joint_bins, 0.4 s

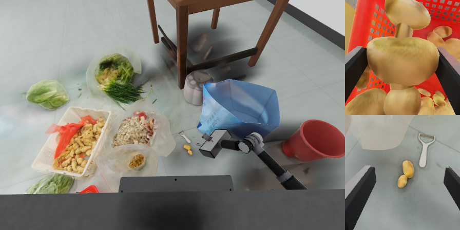R joints 104 -67 -125 -92 37 55 -19, 469 -147 286, 42 45 -79, 74 -67 1, 50. L joints -32 -79 102 -109 36 57 -86, 103 573 157, 11 41 -90, 76 -62 -19, 45. Torso joints 173. Base. Camera 145 -3 1093, 53 1 -85, -1 -100 -3

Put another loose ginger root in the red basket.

128 128 128 128 128 128 128 154 104 119 127 181 142 103 113 3 128 128 128 128
